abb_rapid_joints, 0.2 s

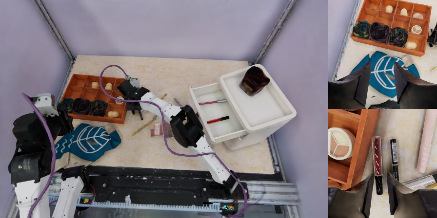R joints 50 146 128 -40 15 35, 397 140 20, 50 24 -83, 23 -96 -15, 24. L joints 13 29 52 -47 3 1, 198 346 261, 89 16 -43, 17 -99 0, 40. Camera -107 -40 894, 50 1 -87, 4 -100 1
T_ROB_R: MoveAbsJ [50.4,145.8,128.0,-39.8,14.6,34.9], vmax, fine, tool0;
T_ROB_R: g_MoveTo 24.4;
T_ROB_L: MoveAbsJ [12.7,28.8,52.0,-47.5,3.1,1.3], vmax, fine, tool0;
T_ROB_L: g_MoveTo 40.2;

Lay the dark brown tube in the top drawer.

T_ROB_R: MoveAbsJ [50.4,145.7,128.0,-40.4,14.4,34.6], vmax, fine, tool0;
T_ROB_R: g_MoveTo 24.0;
T_ROB_L: g_MoveTo 40.0;
